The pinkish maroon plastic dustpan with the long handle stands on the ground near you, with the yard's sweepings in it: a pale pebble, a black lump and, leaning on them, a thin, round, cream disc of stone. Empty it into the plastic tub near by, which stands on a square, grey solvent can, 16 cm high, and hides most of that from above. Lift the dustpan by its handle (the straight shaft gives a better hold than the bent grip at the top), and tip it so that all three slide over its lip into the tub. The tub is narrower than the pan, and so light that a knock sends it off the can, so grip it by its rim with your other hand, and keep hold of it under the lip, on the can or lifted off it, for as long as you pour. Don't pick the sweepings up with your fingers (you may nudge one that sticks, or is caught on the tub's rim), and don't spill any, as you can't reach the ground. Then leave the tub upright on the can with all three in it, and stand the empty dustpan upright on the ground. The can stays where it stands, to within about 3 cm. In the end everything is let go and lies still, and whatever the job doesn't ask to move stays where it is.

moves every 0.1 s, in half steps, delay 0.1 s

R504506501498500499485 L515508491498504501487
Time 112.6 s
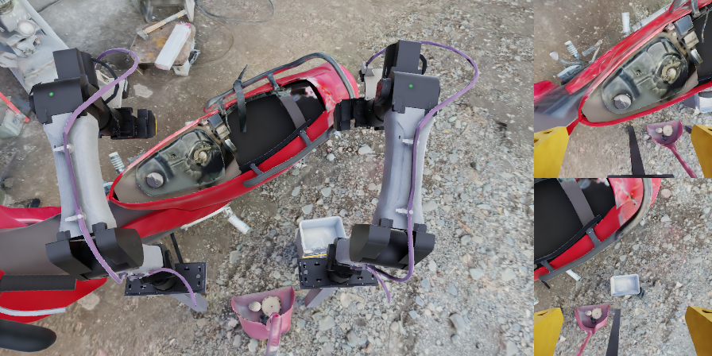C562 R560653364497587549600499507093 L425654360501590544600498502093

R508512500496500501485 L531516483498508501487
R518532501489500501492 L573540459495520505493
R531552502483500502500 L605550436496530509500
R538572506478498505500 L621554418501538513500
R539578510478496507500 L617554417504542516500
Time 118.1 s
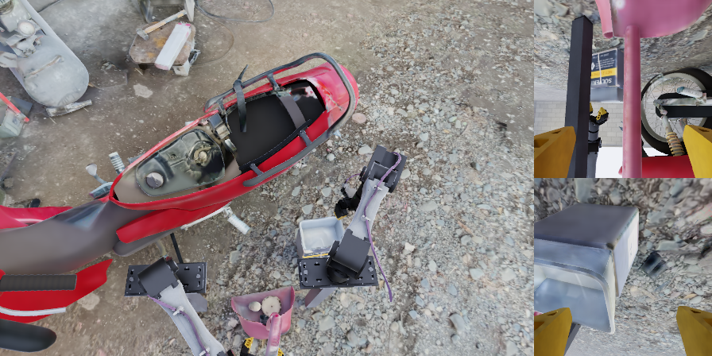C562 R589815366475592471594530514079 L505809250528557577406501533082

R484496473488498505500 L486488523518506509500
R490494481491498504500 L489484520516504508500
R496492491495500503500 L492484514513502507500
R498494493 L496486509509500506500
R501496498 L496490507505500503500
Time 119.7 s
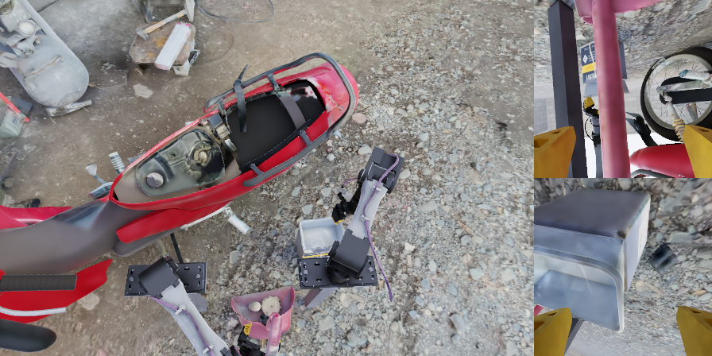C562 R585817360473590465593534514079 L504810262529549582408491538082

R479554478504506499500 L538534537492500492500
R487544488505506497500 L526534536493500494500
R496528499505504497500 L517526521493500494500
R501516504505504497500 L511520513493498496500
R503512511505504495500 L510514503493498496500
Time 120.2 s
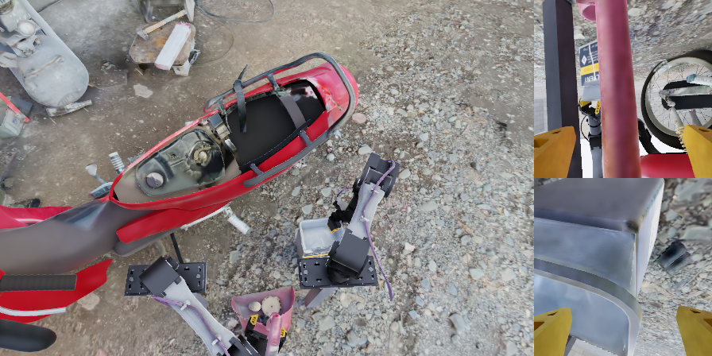C562 R582824354472588462593535513079 L508814268529550582408492538082

R505510512507504496500 L512512501493498494500
R505510512507504496500 L510512501493498494500
R505510512507504496500 L510512501493496494500
R503510511505502497500 L510512501492496492500
R503510511505502497500 L510510501493496494500
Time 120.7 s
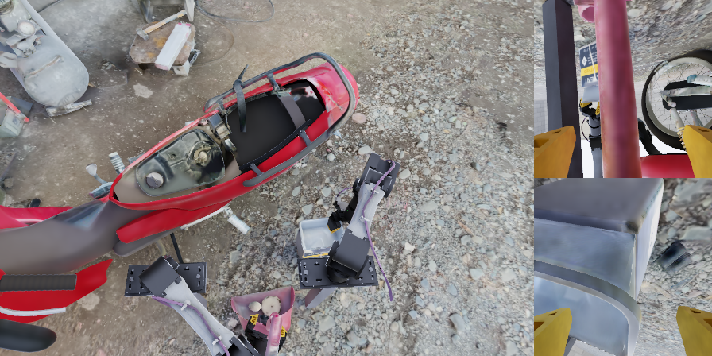C562 R582824355472588463593535513079 L508814269529550582408492538082

R504508509505504497460 L506508500495498495460
R502508509505504497460 L502506501497500497460
R500506506502502499460 L500504500498500499460
R498504501500502500460 L498502501500500500460
R499502498500502500470 L498500501502500501469
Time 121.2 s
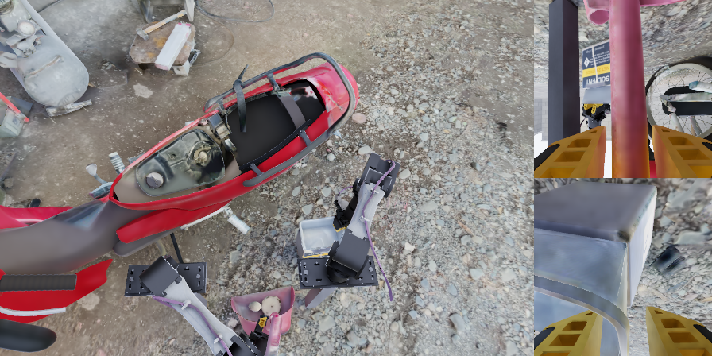C562 R583825356473590465593533513018 L510815268530552580407496537027

R499502498500500500494 L495500503501500502479
R498502499499500502495 L498500501501500502479
R498502499499500502495 L498500501501500502479
hold
hold
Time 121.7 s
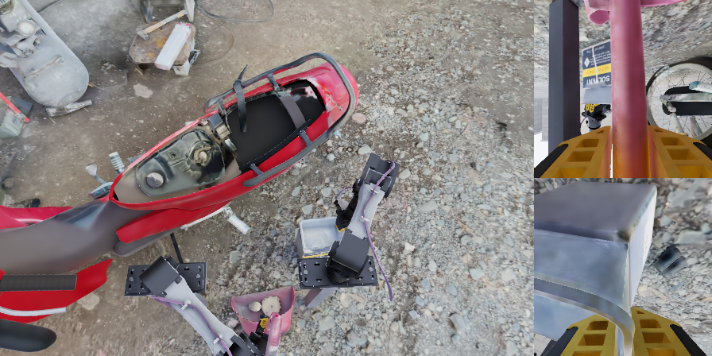C562 R583825356473590465594533512006 L510815268530552580407496537023

hold
hold
hold
hold
L498500501
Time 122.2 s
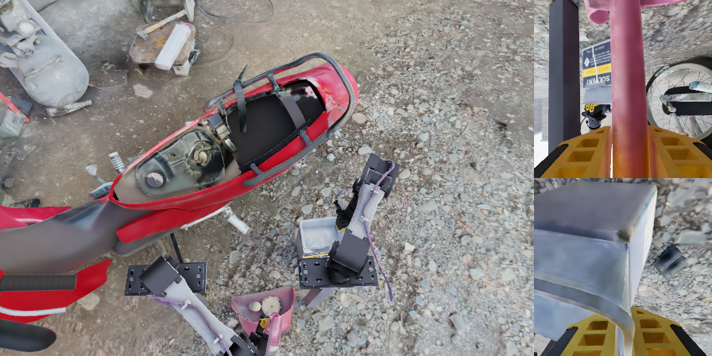C562 R583825356473590465594533512006 L510815268530552580407496537023

L497500503
L497500503
L497500503
L497500503
hold
hold
L498500501
L497500503
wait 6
R502492507504500499495 L506472502506504500490
R507484514507500498495 L515446500513508499490
R506472518507500496495 L511420497515506500490
R507458522509500496495 L515394489513506499490
R501436527509502496495 L519352474513506499490
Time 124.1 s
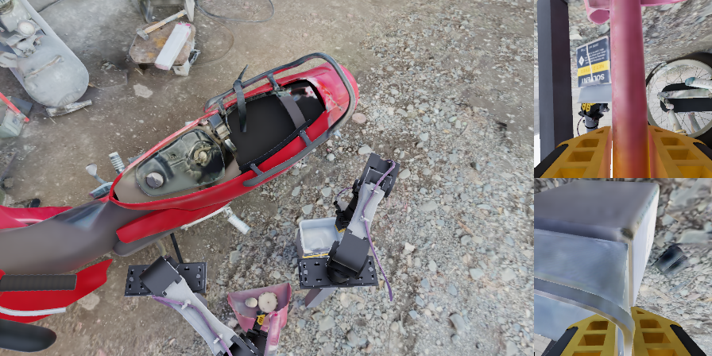C562 R582825354472589465593534512006 L506814272528550582407492537023

R502414540512502495495 L529318458511506497490
R497400553514502493495 L537302445510504492490
R489398559517502492495 L532300442509504490490
R472406551514502493495 L520304447508504492490
R460416535512502495495 L505306458512504495490
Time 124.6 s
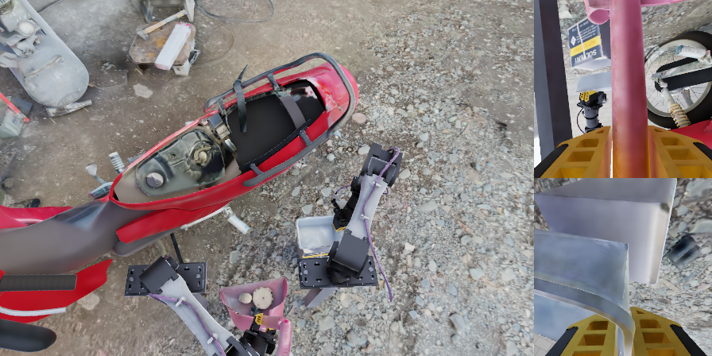C562 R577813353471589466593535512006 L506790269525549583407488535023

R445424523510504494495 L498306467515502500490
R435426518510504494495 L496304468516502500490
R425428520512502495495 L498300468515500500490
R417432524514502495495 L498296467515500500490
R406440521514502495495 L503294466511498499490
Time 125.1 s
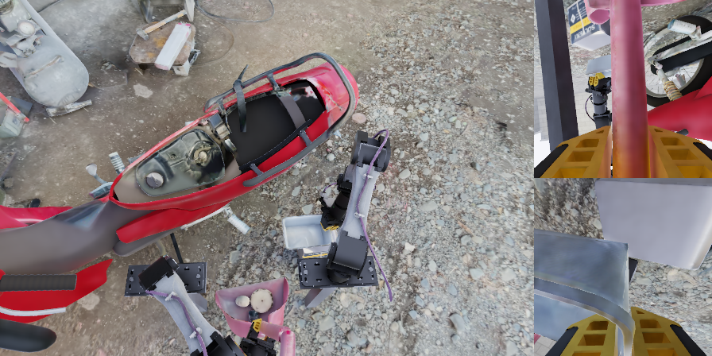C562 R564803350471589464593535513006 L504767264524548584407487534023

R395446514513502497495 L505294464509498496490
R385454503513500497495 L508300471505494495490
R381460496513500499495 L510304476503492495490
R383470488515498500495 L514316487500490494490
R383480482514496502495 L517324498498486493490
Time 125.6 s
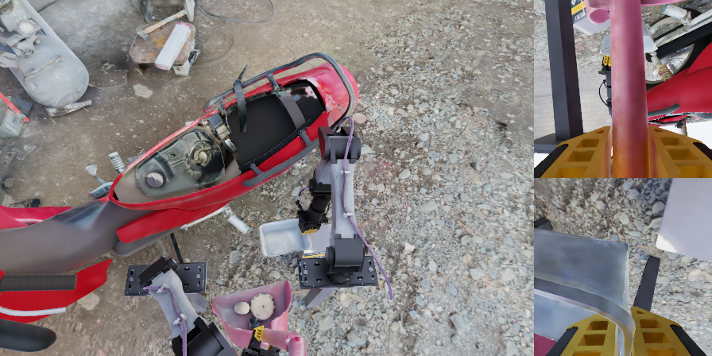C562 R539796343475589463591535521006 L506740257520551584405489530023

R392498462512494503495 L520340509494484490490
R399512443508492502495 L524354521492480490490
R413524428508488502495 L530386528486480484490
R427534413506486502495 L536410528478480480490
R453536411502486501495 L534434536479482478490
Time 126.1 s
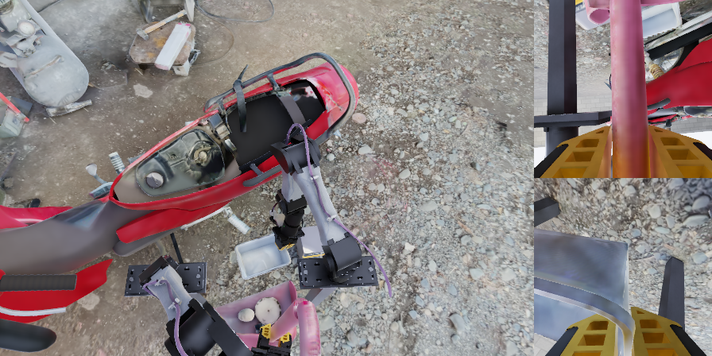C562 R519799328480590461587535534006 L511726259512557581402494518023

R467534421504488501495 L533450540479484478490
R479526445504492501495 L527468538483486479490
R488518458504492501495 L524478535487488480490
R493506480504496501495 L518482519488492482490
R497498495506498500495 L515482506490494483490
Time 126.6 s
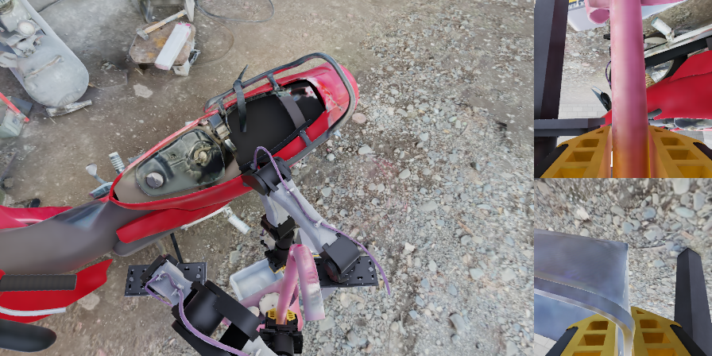C562 R516806311486589457583534544006 L515727267504563577400497507023

R497494503 L516472494492496482490
R499492504 L517464490494498482490
R501492502 L516460494496500483490
R502490501 L514456495498500485490
R502490501 L514456495498500485490
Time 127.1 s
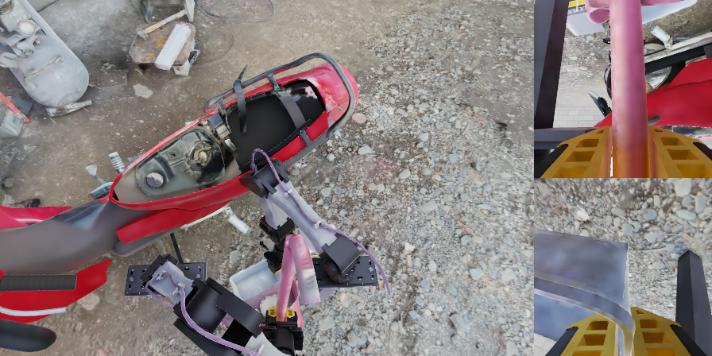C562 R515807311486590458583534545006 L515730269502566575400499504023

R501492502 L514456495498500485490
R496494509 L514456495498500485490
R492496514 L511458497500500485490
R492496516 L509466498501500490490
R493496513 L506480502503500495490
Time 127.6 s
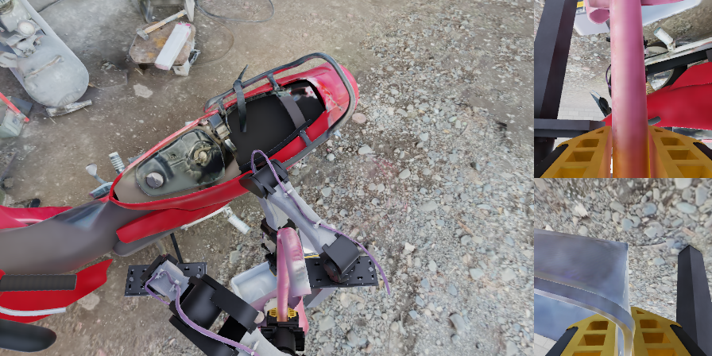C562 R516806309487590457583533544006 L516727268505568573400504503023

R493496511 L503490505
R497498505 L501494504
L504496501
L504498499
L507500498
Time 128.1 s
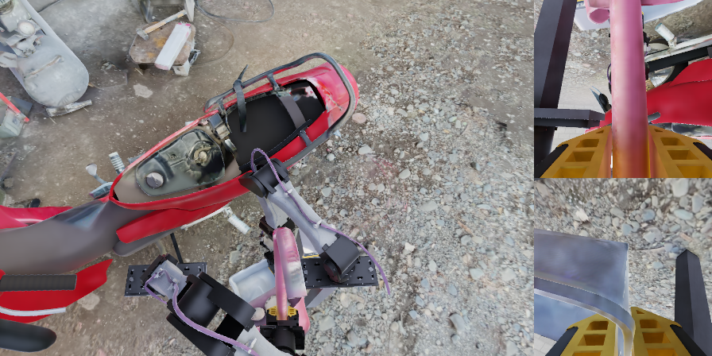C562 R515806311487590459583533545006 L516725269505566575400504503023

L505502497
L502504499
L501504498
L500504500
L500504500
R498500499 L506506500493500494490
L513508499486502490490
R488500497499502502495 L507520506477502484490
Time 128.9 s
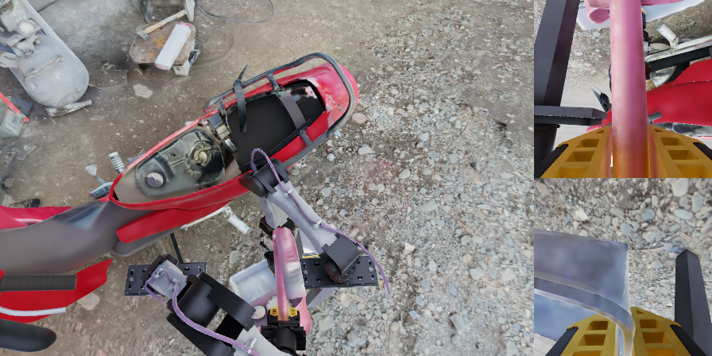C562 R515806311487590459583533545006 L517724268506566575400505504023

R481502493501502504495 L500528516470502480490
R480500489 L493532527468502479490
R481498485498502506495 L493536527466502481490
R487498486497504505495 L496530522466502481490
R490498491497504505495 L500522516464504480490
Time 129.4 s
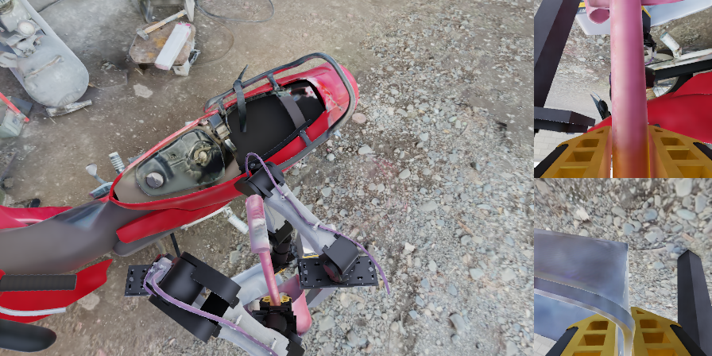C562 R514806309488591460583532547006 L512727276511572568401513503023

R489498493497504505495 L507512514462504478490
R491498494497502505495 L512510511461504475490
R490496489494502509495 L518512509459504473490
R491496487492500508495 L521514506459506473490
R490496489492500508495 L524514504458506472490
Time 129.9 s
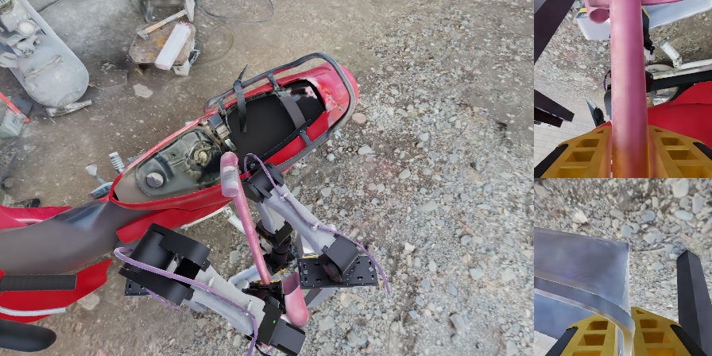C562 R513806309488591461584530545006 L507725286516579559402519501023

R492496490494500507495 L528512503458508471490
R494498492495500505495 L532512502457508468490
R496498493 L535510501457510466490
R497500495 L539510500458512464490
L542506498458514462490
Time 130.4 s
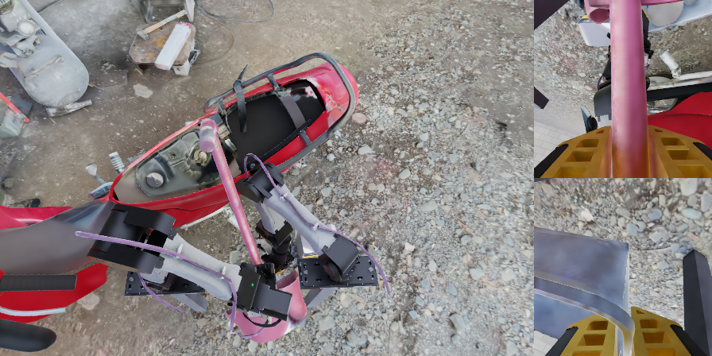C562 R512806308485590459583534544006 L502724295520585549403524498023

L548504500459516460490
L551500501460516456490
L555498502460518455490
L559496503463520453490
L561492503463522451490
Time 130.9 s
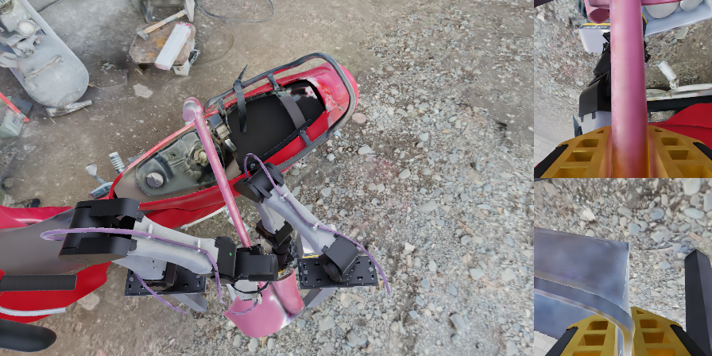C562 R512805308485590459583534544006 L497726304524589538404529493023

L563490506465522450490
L565486504468522448490
L567482503470522449490
R504502499 L562484500473520454490
R506502500 L556486500478516459490
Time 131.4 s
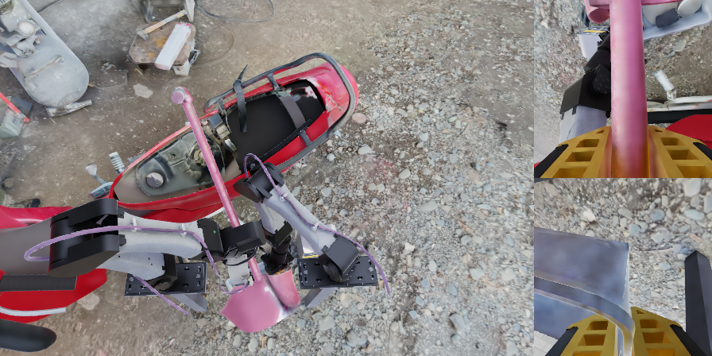C562 R512806308485590459583534544006 L492729311528592526406532488023

R510502501501498496495 L532498498484512473490
R512502503 L509512498491508487490
R512502501500500494495 L516508494491508487490
R512502501500500494495 L527504491492508483490
R515500500500500494495 L537498491493508478490
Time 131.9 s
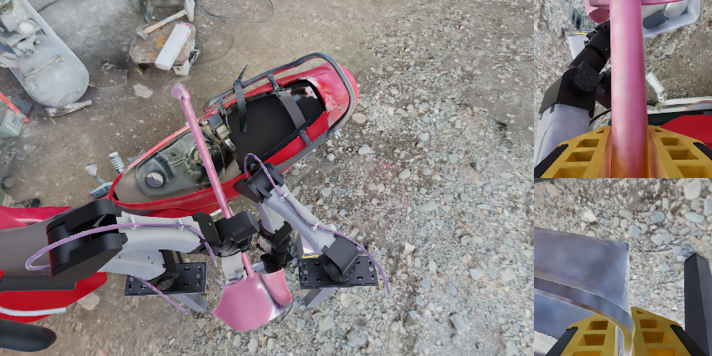C562 R511806308484590459582535545006 L488731314524594523405528486023

R517500498500500492495 L546496491492508473490
R517500496500500492495 L548496492492506473490
R516500496498500493495 L548496492492506473490
R514500495498500493495 L549494494494506474490
R509500496 L550490497495506472490
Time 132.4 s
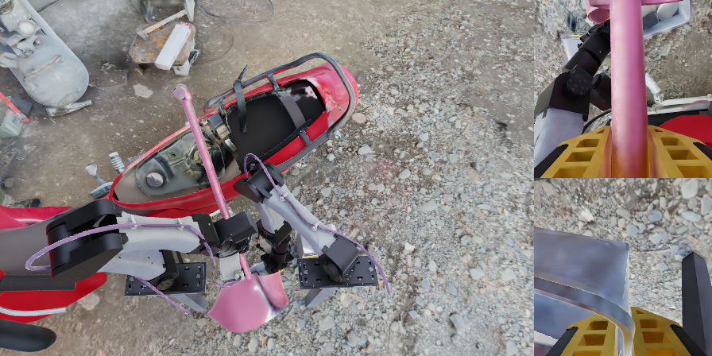C562 R512806308486590459582533546006 L486732313522595521404525487023

R504500499 L554486499497504472490
L551484501498504475490
R497500503 L547484504500504477490
R497500503 L538486506501502482490
R497500503 L530490506504502486490
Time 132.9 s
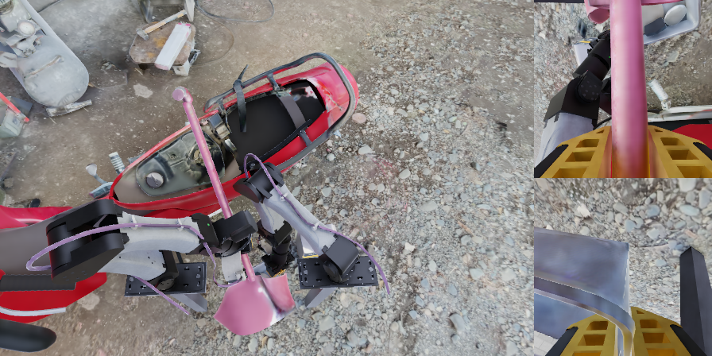C562 R513806308488590458583532546006 L489732312528594518406531488023

R497500503 L519492507503500490490
L511494505
R497500503 L505496503
hold
hold
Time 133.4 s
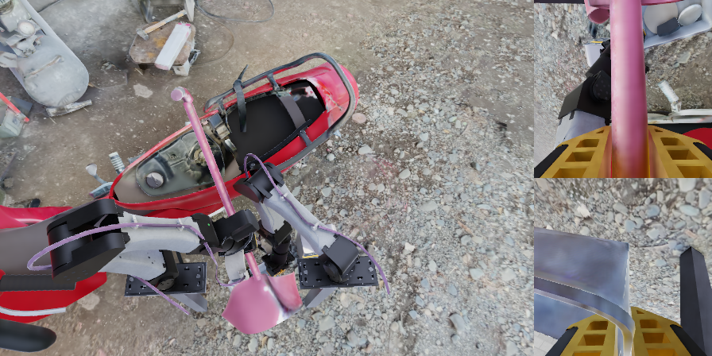C562 R513806308488590458583532546006 L492730312534592518408536489023

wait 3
R503498503 L492492498504494507490
R507496504497500497495 L483484494509488513490
R505492520 L484464481519484515490
R504488532501500498495 L491442473528482518490
R506478547501500498495 L504430460541482517490
R510468556501502496495 L510430455549478519490
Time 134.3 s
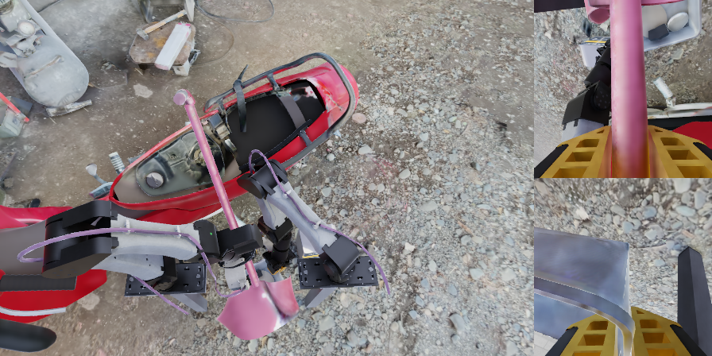C562 R515806311488590457584532543006 L493727306529593524406532491023

R513456576501504498495 L509446442557480521490
R516450589502508501495 L508464438564482523490
R530446592502508501495 L506486437571488522490
R543446588500508500495 L509496440573494521490
R560448578498506499495 L511514451574500517490
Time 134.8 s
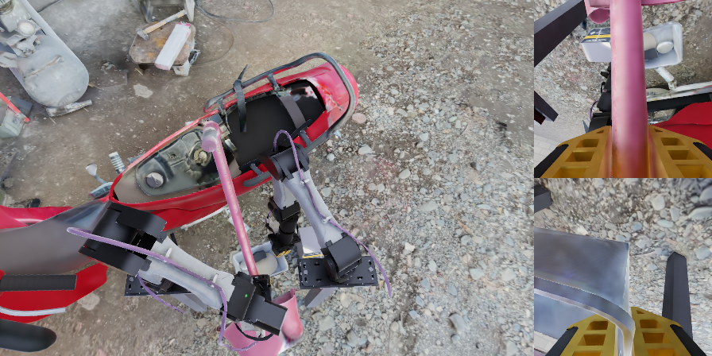C562 R519800327484590460589531534006 L501724283519587545402521502023

R571450570496506499495 L511524457574504517490
R587454564494504498495 L509540467574510517490
R597458564496502499495 L507552473576516520490
R611472549492502500495 L502564484574522519490
R624482532490500499495 L500570494574526519490
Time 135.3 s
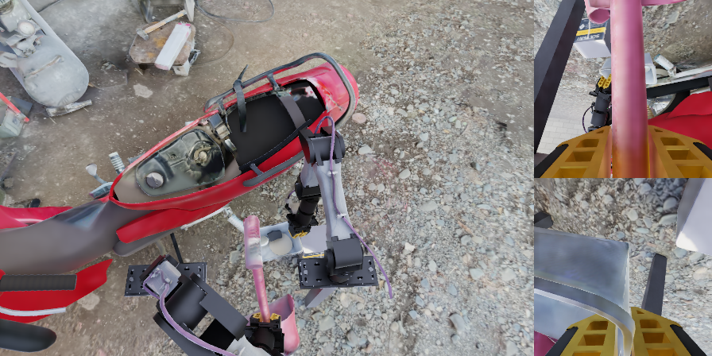C562 R535795342478590462592532523006 L507743265512574566401508509023

R629496521487498501495 L497574510570528518490
R630508507485496502495 L497574520568530518490
R626526491483494504495 L498576531561530514490
R621534478481494503495 L501580535555532512490
R610548473480492505495 L502582548549532511490
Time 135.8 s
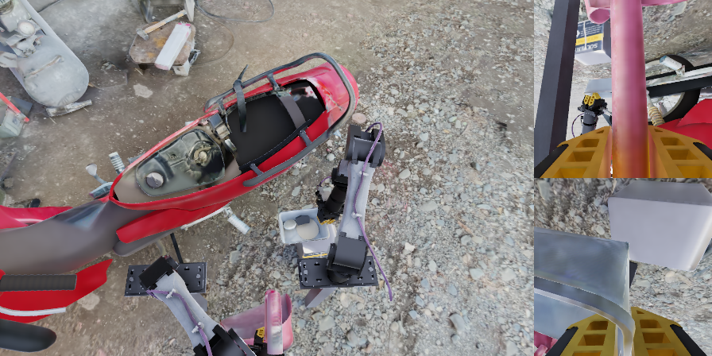C562 R563799355474591467594532515006 L508772259514561578402500518023

R602558475482492506495 L504588555545532510490
R572564475484492506495 L504582557541528511490
R549564471484494504495 L503574559536526511490
R517556465482492506495 L500554558534522511490
R501550463482494506495 L500540556534520511490
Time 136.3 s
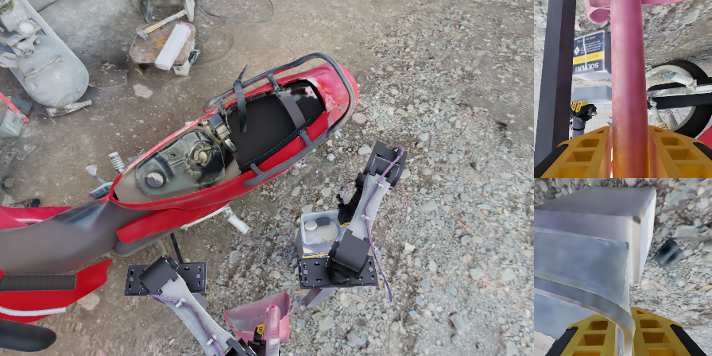C562 R583814357474591469594531512006 L507799263519558579403499524023

R492538469484494506495 L498526547534518511490
R488528474486494505495 L495518542532518510490
R489514487491496504495 L493506533527514507490
R489506495493498502495 L491500529523510506490
R487498493493498502495 L491486529525510508490
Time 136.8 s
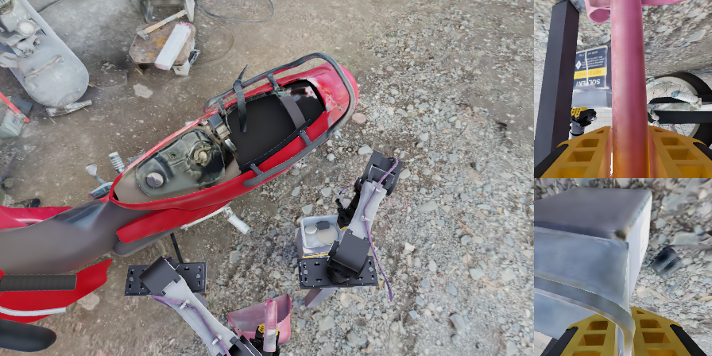C562 R584823357474591468594532513006 L509811264521560578403502524023

R487496488491498504495 L488480532526510511490
R484496481491498504495 L485480535526510511490
R484496481491498504495 L483480535527510509490
R485496479491498504495 L483480535527510509490
R485496479491498504495 L482480537527510509490
R485496479491498504495 L483480535526510511490
